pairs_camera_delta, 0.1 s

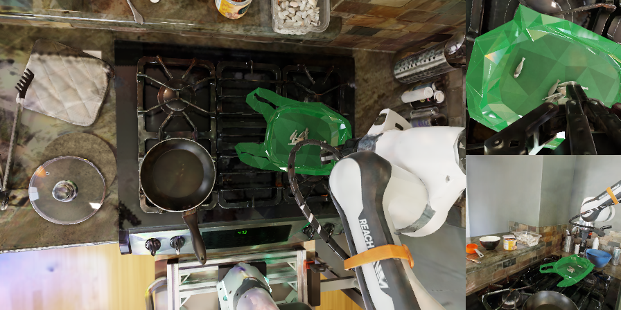R 252 -7 666, -22 -2 98, -94 26 -20, 4. Camera 770, 21 1 -98

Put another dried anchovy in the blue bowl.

position x=+53 y=+3 z=+10 rotation rx=-1.3 ry=+0.5 rz=+2.2 grip=-4
